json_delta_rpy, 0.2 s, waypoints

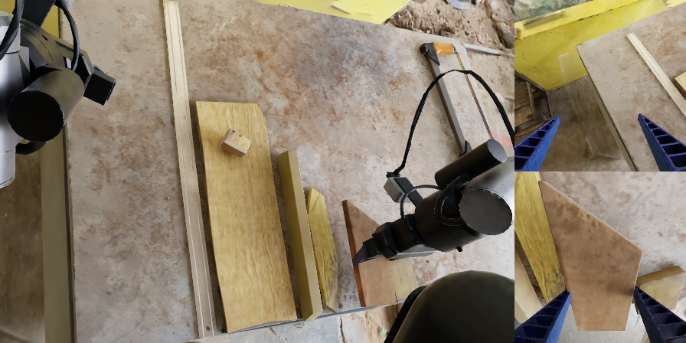R 320 -301 44, -9 -2 -100, 31 -95 0, 78. L 408 303 157, 71 -6 -71, -8 -100 -1, 103. Camera 70 238 706, 42 -36 -83, 16 -88 46

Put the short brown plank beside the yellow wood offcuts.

{"right": {"position": {"x": 0.9, "y": 0.1, "z": -8.2}, "rotation": {"roll": -0.1, "pitch": -0.1, "yaw": -0.2}, "grip": 0.35}, "left": {"position": {"x": 0.1, "y": 0.2, "z": 0.1}, "rotation": {"roll": -0.4, "pitch": -0.1, "yaw": 0.0}}}
